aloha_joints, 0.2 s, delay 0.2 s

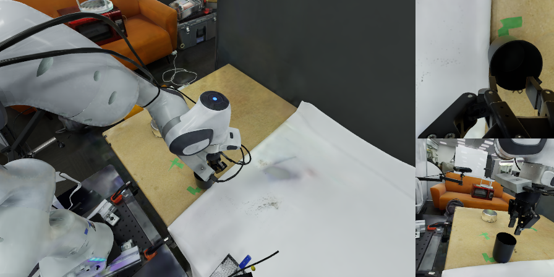R joints -29 5 20 -143 2 147 -18, 456 -71 167, -2 4 -100, -9 100 4, 40. Camera 224 -339 848, 38 44 -82, 76 -65 0
[-0.509, 0.085, 0.343, -2.502, 0.036, 2.562, -0.309, 0.46]

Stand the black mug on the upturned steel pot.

[-0.512, 0.140, 0.304, -2.535, -0.060, 2.677, -0.234, 0.46]
